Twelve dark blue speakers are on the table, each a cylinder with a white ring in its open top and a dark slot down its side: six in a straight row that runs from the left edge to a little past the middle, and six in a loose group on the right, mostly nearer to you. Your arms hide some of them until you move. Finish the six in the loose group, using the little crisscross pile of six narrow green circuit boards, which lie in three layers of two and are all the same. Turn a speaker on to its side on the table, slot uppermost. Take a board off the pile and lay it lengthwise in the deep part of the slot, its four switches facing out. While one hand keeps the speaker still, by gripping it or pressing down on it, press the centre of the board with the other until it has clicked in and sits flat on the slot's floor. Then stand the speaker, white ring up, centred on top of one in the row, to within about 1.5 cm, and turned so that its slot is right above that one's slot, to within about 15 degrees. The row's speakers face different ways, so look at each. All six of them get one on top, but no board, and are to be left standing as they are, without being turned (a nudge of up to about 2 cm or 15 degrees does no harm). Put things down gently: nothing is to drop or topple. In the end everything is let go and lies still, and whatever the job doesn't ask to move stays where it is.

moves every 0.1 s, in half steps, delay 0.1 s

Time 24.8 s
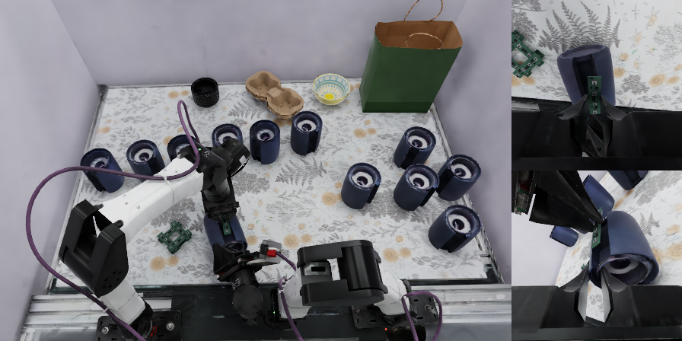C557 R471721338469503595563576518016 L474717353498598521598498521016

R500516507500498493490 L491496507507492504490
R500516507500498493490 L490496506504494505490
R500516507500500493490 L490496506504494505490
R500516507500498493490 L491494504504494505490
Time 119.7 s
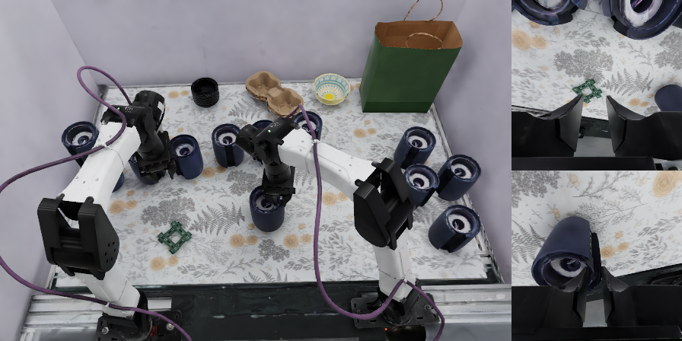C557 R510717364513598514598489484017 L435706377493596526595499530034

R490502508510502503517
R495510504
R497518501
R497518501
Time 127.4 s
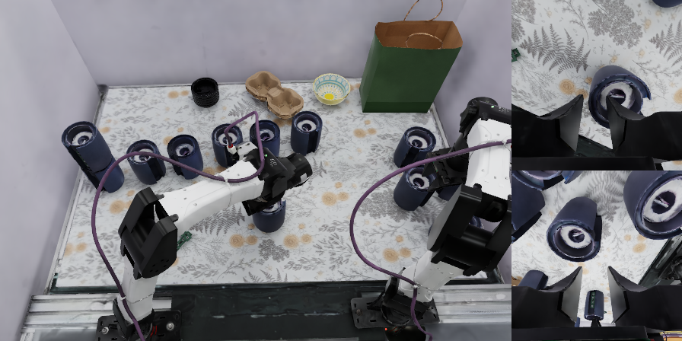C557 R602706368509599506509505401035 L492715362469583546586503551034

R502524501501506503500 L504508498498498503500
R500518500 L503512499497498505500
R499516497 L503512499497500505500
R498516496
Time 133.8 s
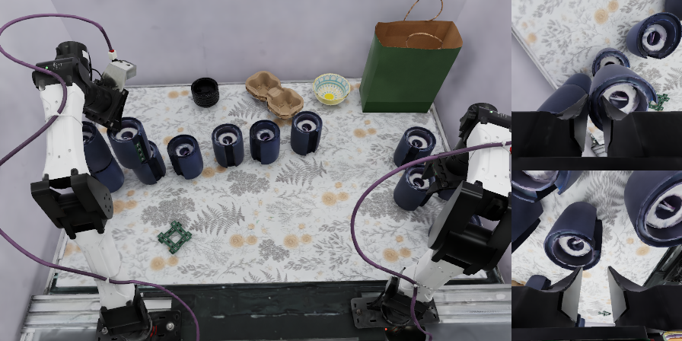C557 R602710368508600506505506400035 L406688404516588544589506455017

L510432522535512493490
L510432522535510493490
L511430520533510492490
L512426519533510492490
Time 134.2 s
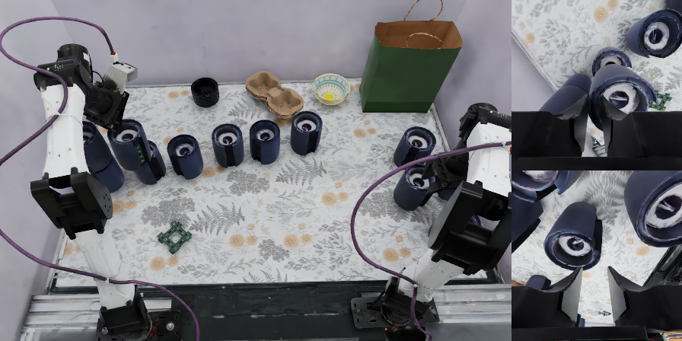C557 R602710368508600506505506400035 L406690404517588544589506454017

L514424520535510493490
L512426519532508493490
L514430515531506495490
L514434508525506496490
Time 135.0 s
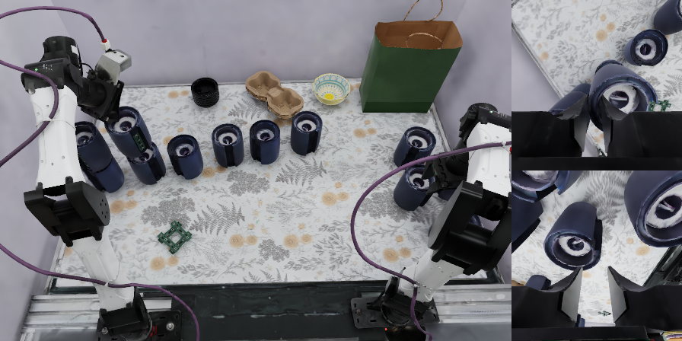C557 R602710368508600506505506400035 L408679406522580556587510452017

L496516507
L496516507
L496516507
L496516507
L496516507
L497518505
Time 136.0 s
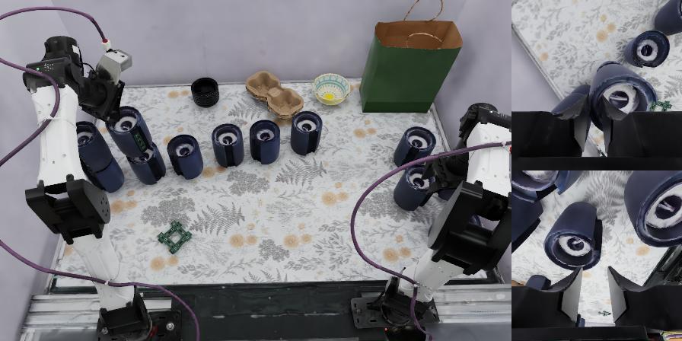C557 R602710368508600506505506400035 L408681407522580555587510452017

hold
hold
hold
hold
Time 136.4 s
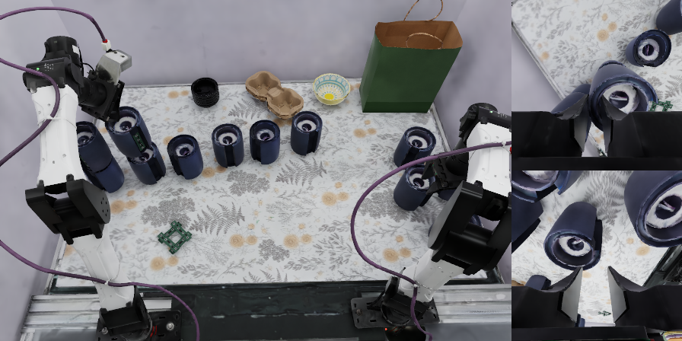C557 R602710368508600506505506400035 L407681407521581555587510452017

hold
L502508501498500496490
L502516504495502497490
L503522506493502496490
L507526509493502496490
L507528509492504493490
L506518506494504494490
L506516506496504495490
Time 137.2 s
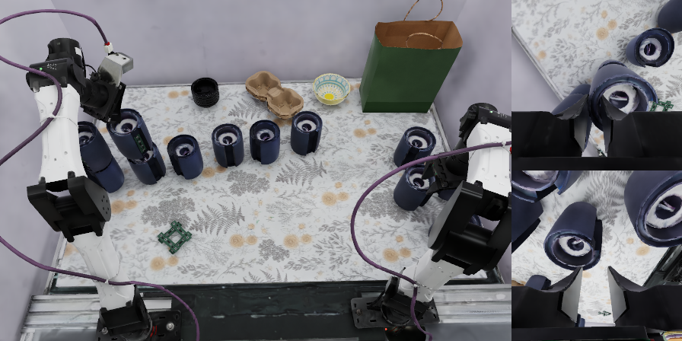C557 R602710368508600506505506400035 L407684408522582553587508452017

L510516506496504495490
L511510504497504494490
L510508503497504494490
L508506502499504495490
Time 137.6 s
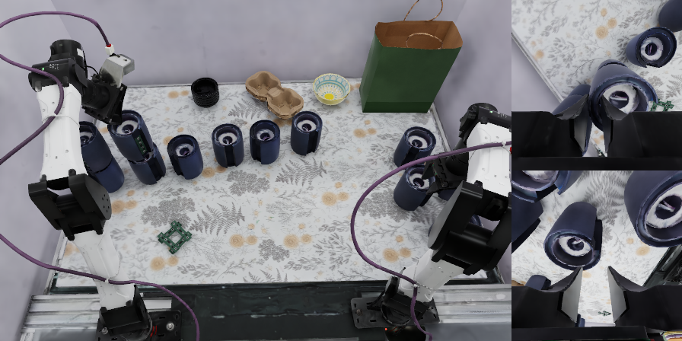C557 R602710368508600506505506400035 L407686409522583552587507452017

L510504503499504495490
L511500502499504495490
L511498502499504495490
L509498501499504495490
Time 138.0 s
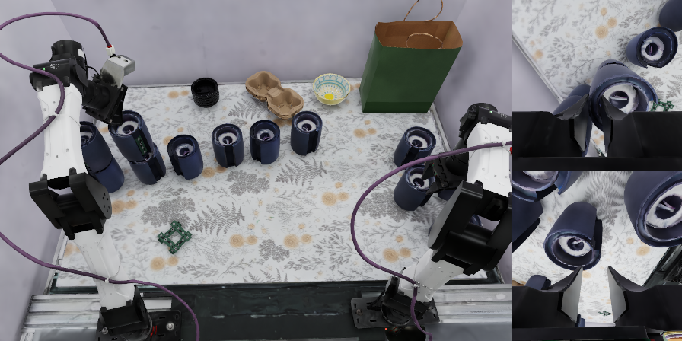C557 R602710368508600506505506400035 L407687409522583551587507451017

L508500498499504495490
L509500493
L508500495
L505500496
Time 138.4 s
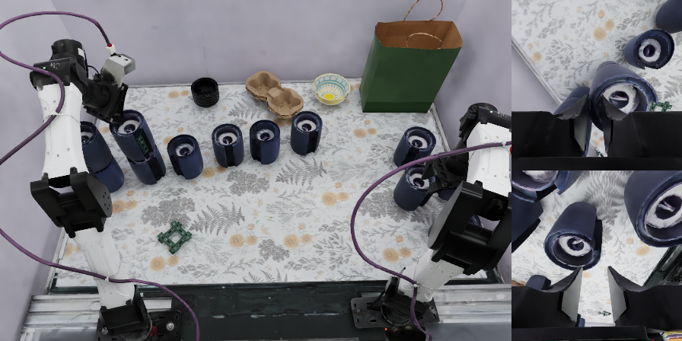C557 R602710368508600506505506400035 L408687409524583551587505450017

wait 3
R497512501496500502500 L499504502
R497522501491500504500 L498508503498500499490
R496534502487500506500 L500516504
R497544501484500507500 L499520506496500500490
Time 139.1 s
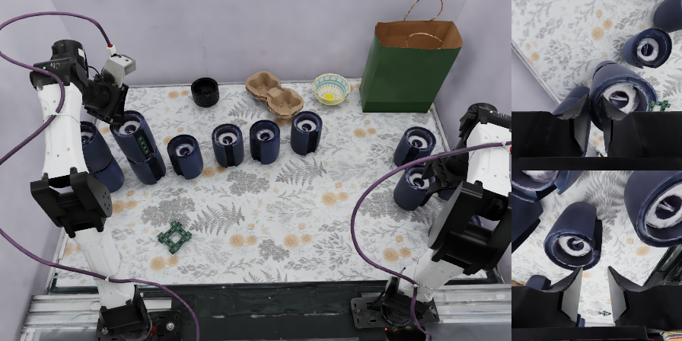C557 R602710368508600505505505400035 L408687409525583550586504450017

R497546501483502509500 L499524506
R497544501484502507500 L498528508494500499490
R498540499484500507500 L496524507
R498538499487500506500 L497520505
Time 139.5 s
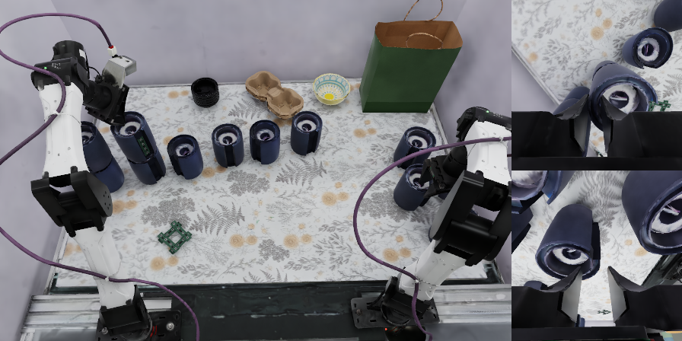C557 R602715368504600499504498400035 L408688409526583549586503450017

R499528502491500504500 L498514503
R499520502494500503500 L499508502
R499514502 L499506502500498500519
R499514502 L499506502500498500519
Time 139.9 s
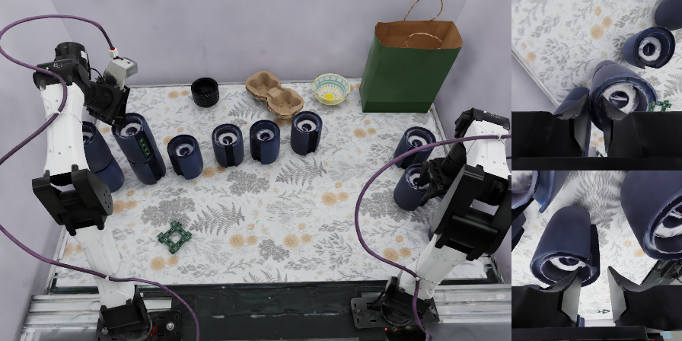C557 R602718368503600495504495400035 L408690410526584548586502449017

R499512502 L499506502499498502517
R499512502 L493512491494496503500
R499512502 L492514486491496504500
R499506502 L492514486491496504500
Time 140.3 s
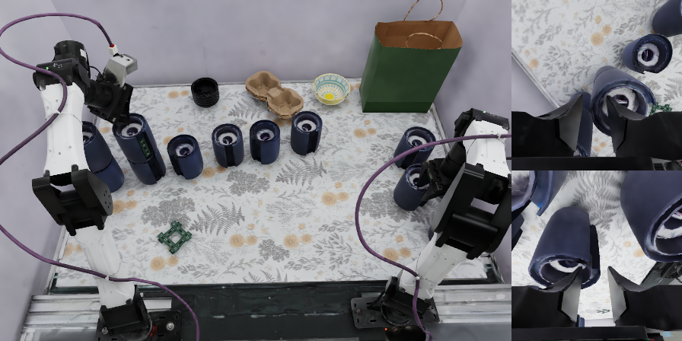C557 R602719368502600494504494400035 L409689412528581551586503448035

L494514487491496504500
L494514487491496504500
L494514487491496504500
R499500502500500500465 L495512488492498502500
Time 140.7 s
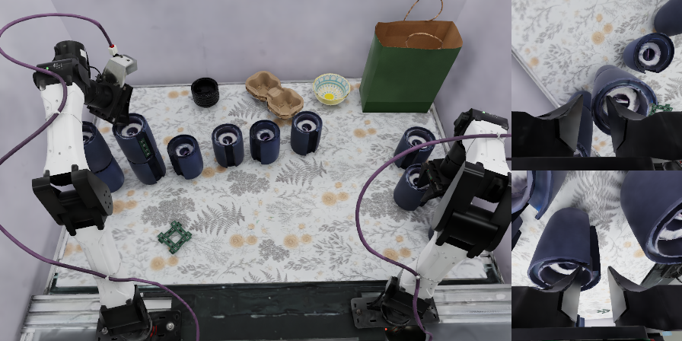C557 R602719368502600493504493400035 L408689411527582550586503449035

R499500502500500500465 L498508492
R499500502500498500479 L500506496
R499500497498498499483
R499500497498498499483
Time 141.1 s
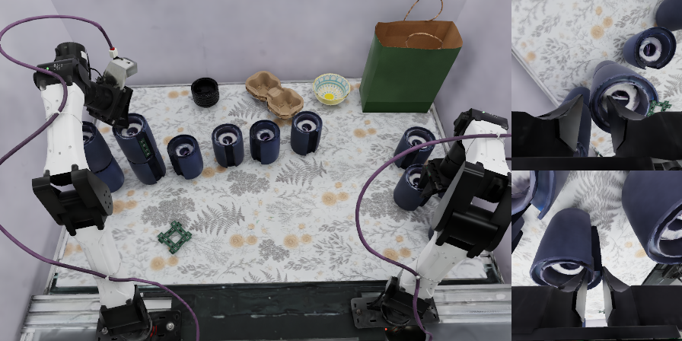C557 R602719369502600494504494400018 L408690410525584548587502450035

R499500497498498499482
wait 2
R499486497
R499474497
R499470497
R499462497500498500490
R499456497
R499450497
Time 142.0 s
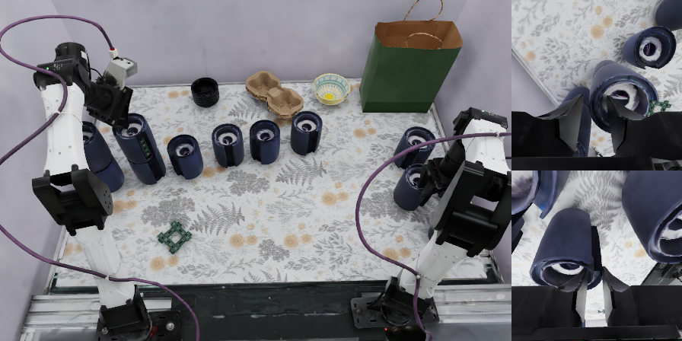C557 R602719369502600493504493400018 L408690410525584548587502450035

R499446497
R499442502507500500490
R499440509510500499490
R499442513513500498490
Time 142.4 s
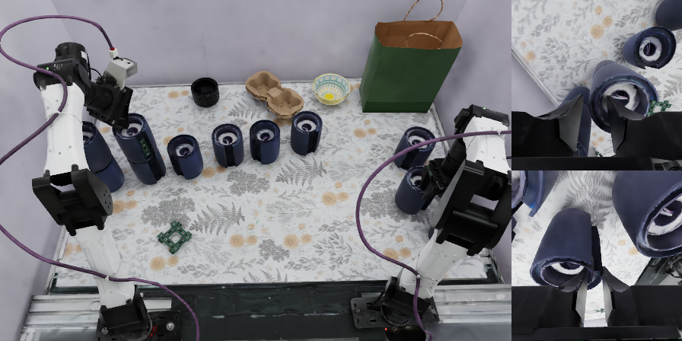C557 R602718366502599488504488401018 L408690410525584548587502450035

R500444516514500499490
R500450516514500499490
R498454515514500499490
R498454515514500499490
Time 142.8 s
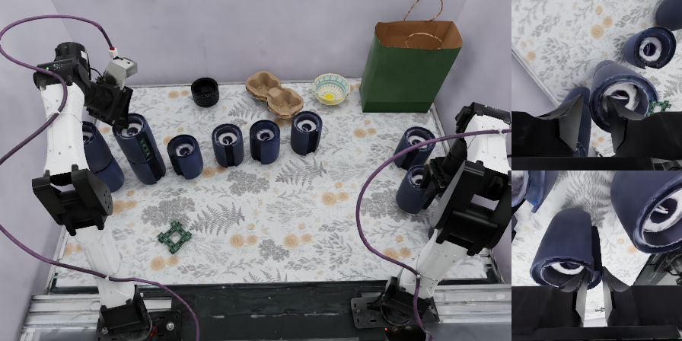C557 R602716366503599488504488401018 L408690410525584548587502450035

R500454516514500499490
R500454516514500499490
R500458516514500499490
R497468512513500501490
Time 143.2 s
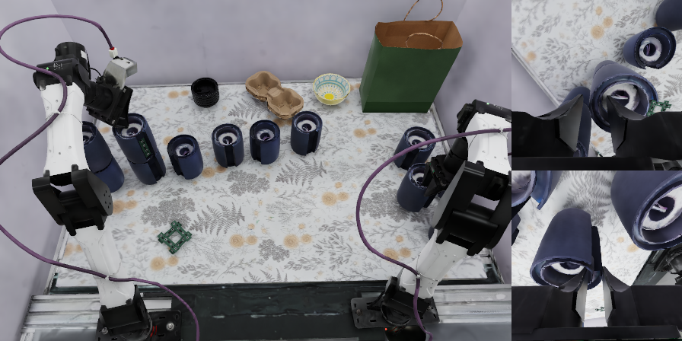C557 R603714367503599489504489401018 L408690410525584548587503450035

R495478504511500502490
R495484501506500501490
R497490501
R501498503
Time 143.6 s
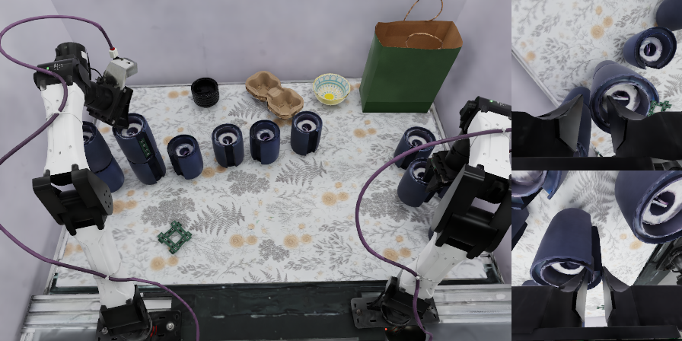C557 R602710368503600493504493400018 L408690410525584548587502450035

R504502505
R504502505
R504502505
R503502506
R503502506
R503502506
R504502505
R502502504
R501504503
hold
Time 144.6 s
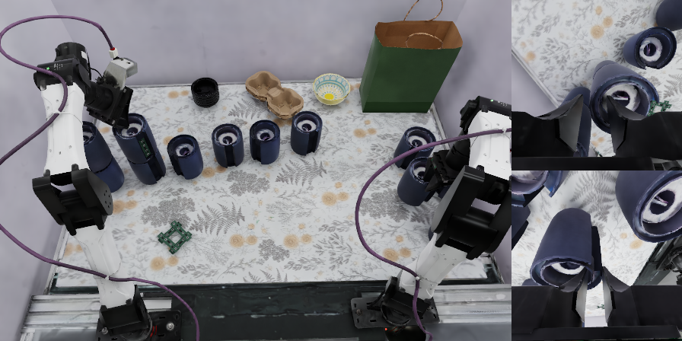C557 R602710368503600493504493400018 L408690410525584548587502450035

R494486499502494497490
R487468495501488494490
R468454488502472489490
R449444479504460486490
R434448466500450484490
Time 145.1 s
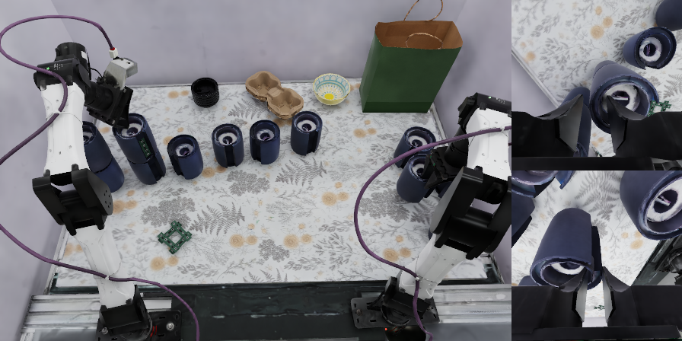C557 R600707370506600496511496401018 L408690410526584548586502450035

R430454457496448484490
R437468453491448481490
R445482456487448478490
R450490459485450477490
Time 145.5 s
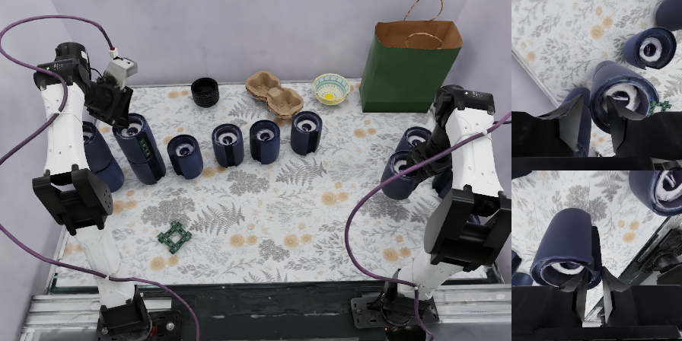C557 R588699366512599501537497407018 L408690410526584548586502450035

R455494462487450474490
R457496463488452472490
R460496462489452471490
R461500463488452470490
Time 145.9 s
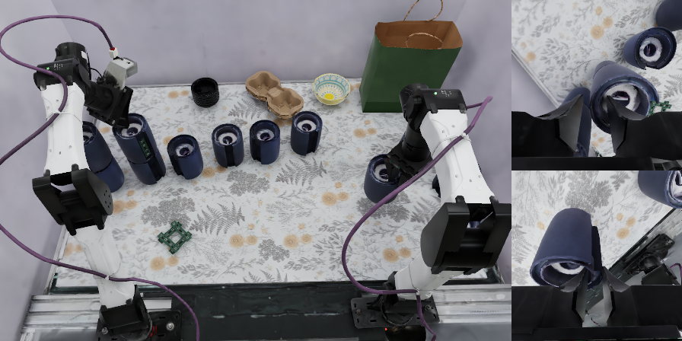C557 R575696363519598505564491424018 L408690410526584548586502450035

R466504464489454468490
R471506467489454463490
R473506470493454461490
R477506472495456458490
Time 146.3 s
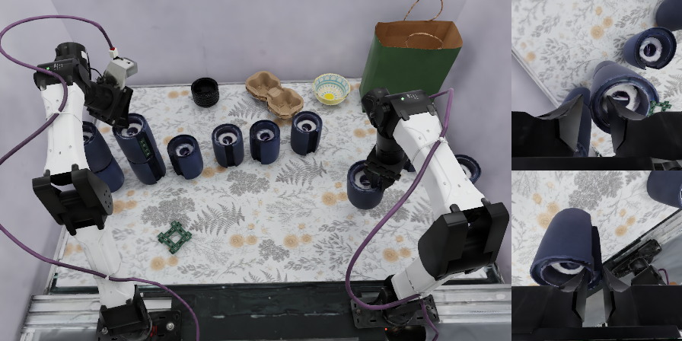C557 R566695361525597508579485441018 L408690410526584548586502450035

R479506476498456457490
R484506479499456455490
R487506483501456452490
R490508489504456449490
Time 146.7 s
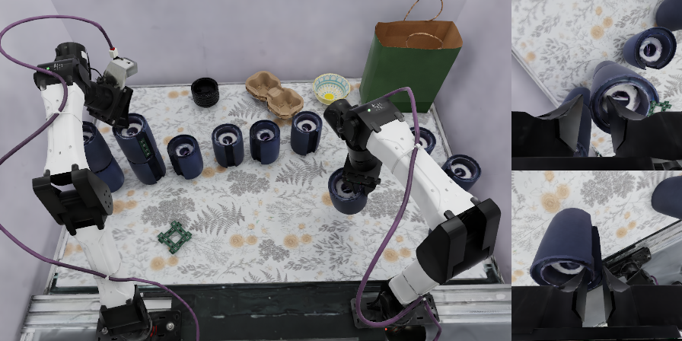C557 R555695358530594517590478462018 L408690410526584548586502450035

R490510494505456447490
R491512499509458445490
R491514507512458444490
R491512511516458442490
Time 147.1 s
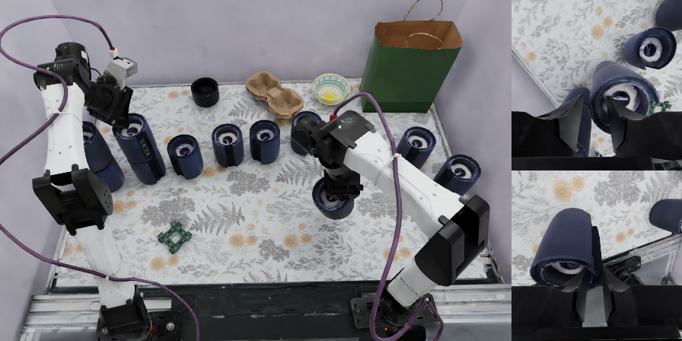C557 R546695355534590528594469484018 L408690410526584548586502450035

R490510517520456442490
R489508523526456444490
R485506529531454444490
R485504533535454444490
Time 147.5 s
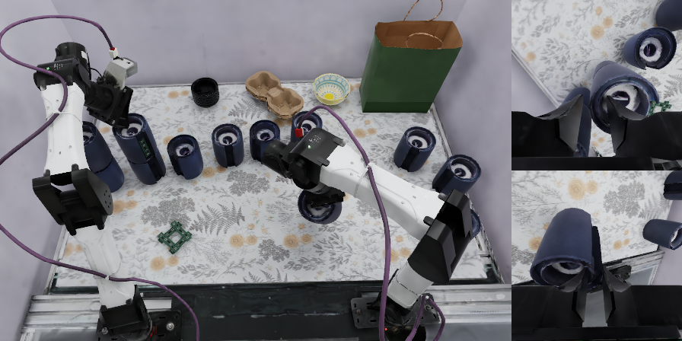C557 R537696353536584540591459505018 L408690410526584548586502450035

R483502536538454443490
R481500540542454444490
R478496545546454446490
R476492549550452446490
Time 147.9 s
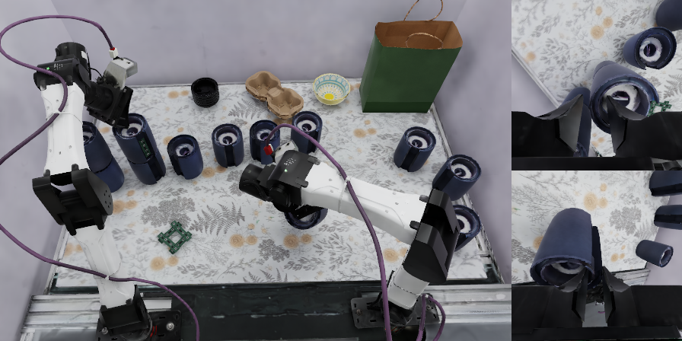C557 R527698352533576556582448524018 L408690410526584548586502450035

R474488552554452448490
R470484554559452451490
R465482556562454453490
R465478556565456457490
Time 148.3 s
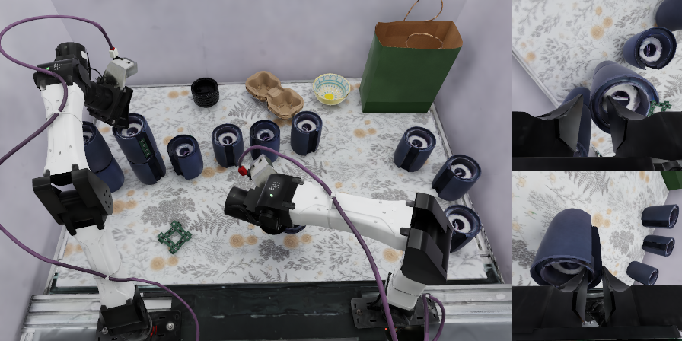C557 R520700353525569569571439536018 L408690410526584548586502450035

R464472558565460461490
R466466557566466467490 L499488497503500502500
R470456554567472472490 L500476493506500501500
R475448550566478479490 L502460489511500502500
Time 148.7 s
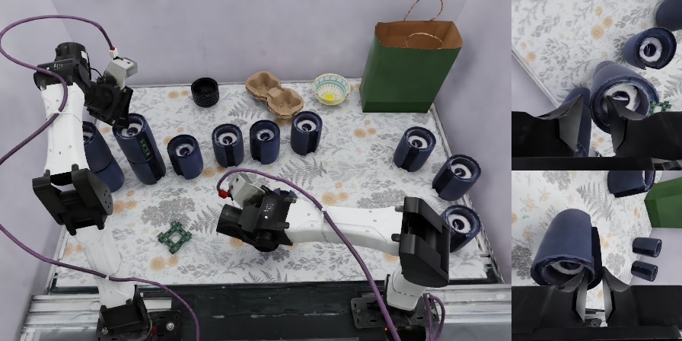C557 R512704356512560579555429545018 L408690410526584548586502450035

R480440546566482483490 L502444485514500504500
R482432543564486489490 L504432481517500503500
R486428540565490492490 L506422478519500504500
R487426539565494496490 L506416474514494504500
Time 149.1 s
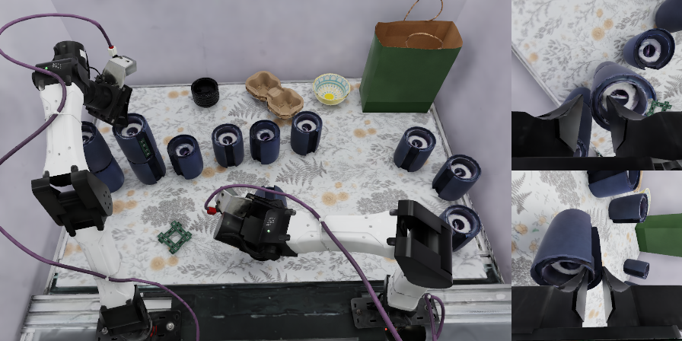C557 R504707358498552585541422548018 L408688410525583550586504450035

R489428535563498500490 L510412471511490502500
R490428533560500505490 L517416447502476501500
R491426532558502508490 L526436425492464498500
R503424527551512512490 L524474428483468497500
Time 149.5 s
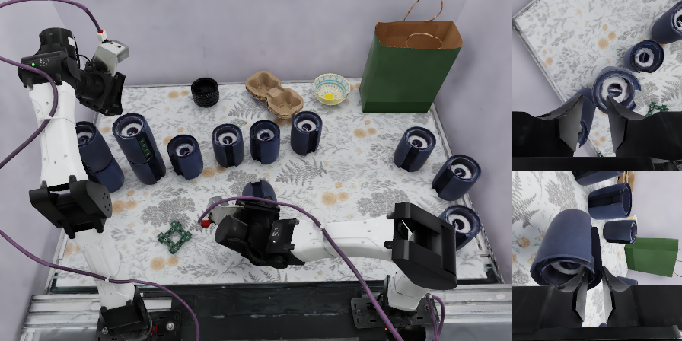C557 R498707361486543589530416545018 L409675408522578559589509454035

R502424524549512515490 L526482416485464498500
R498428522547510519490 L525486410488460500500
R494438522547508519490 L530500402487452502500
R492442521544506519490 L535492409496450502500
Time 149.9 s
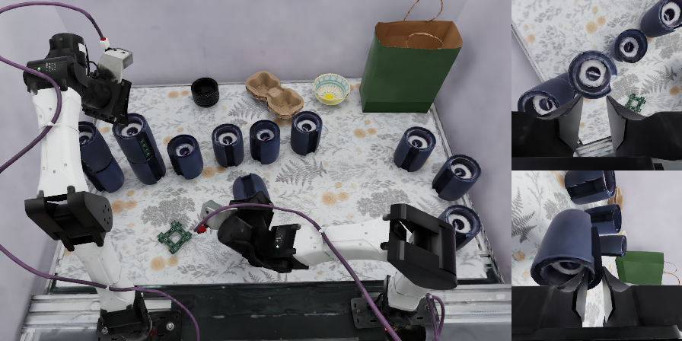C557 R494705363477534591525412539018 L415675396517584552594502466035

R496446519538510522490 L521490440502460504500
R489454519535508523490 L517504447502458504500
R485462517532504524490 L515520451501456503500
R486468515531502523490 L516532449496458502500
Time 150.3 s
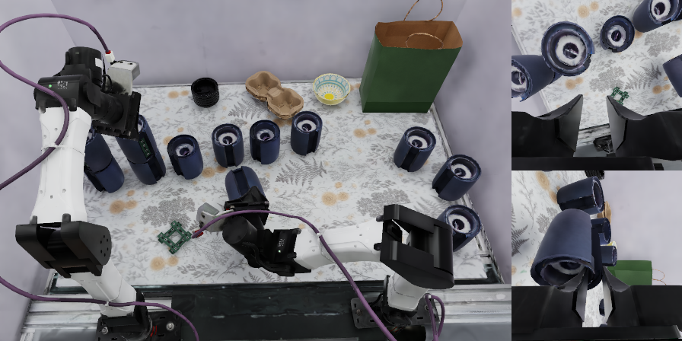C557 R489702365470523593523408531018 L423676384507585552599501484035

R481470517529498526490 L523530446498458503500
R477466519529496529490 L523528446501456503500
R473460519529496533490 L522536443501454503500
R467458520530492536490 L522546443501452503500
